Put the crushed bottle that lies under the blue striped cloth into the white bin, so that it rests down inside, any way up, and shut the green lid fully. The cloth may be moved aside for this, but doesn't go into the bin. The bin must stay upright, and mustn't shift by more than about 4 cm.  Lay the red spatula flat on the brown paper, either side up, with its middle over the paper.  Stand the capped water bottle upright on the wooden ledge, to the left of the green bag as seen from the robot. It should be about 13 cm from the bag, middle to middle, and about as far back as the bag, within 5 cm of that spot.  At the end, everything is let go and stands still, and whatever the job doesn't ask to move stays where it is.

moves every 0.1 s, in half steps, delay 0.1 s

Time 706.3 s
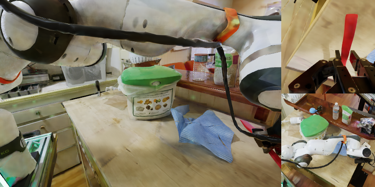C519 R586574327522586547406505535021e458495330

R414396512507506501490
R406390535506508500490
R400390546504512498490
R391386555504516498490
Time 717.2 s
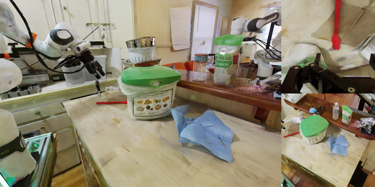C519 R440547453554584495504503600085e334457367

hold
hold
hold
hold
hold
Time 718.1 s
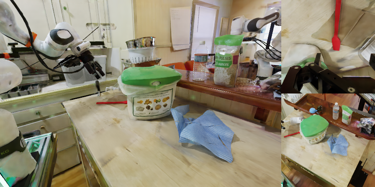C519 R439547453553584495504503600085e335457366

hold
hold
hold
hold
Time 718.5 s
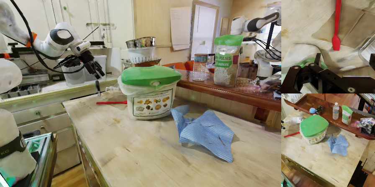C519 R439547453553584495504503600085e335457366

hold
hold
hold
hold
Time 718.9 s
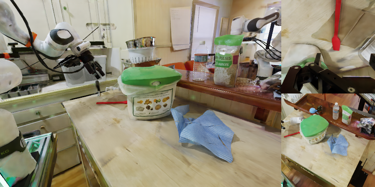C519 R439547453553584495504503600085e335457366

hold
hold
hold
hold
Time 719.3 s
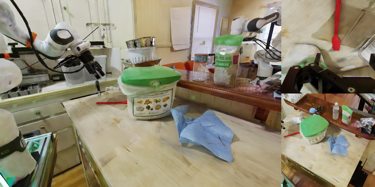C519 R439547453553584495504503600085e335457366

done
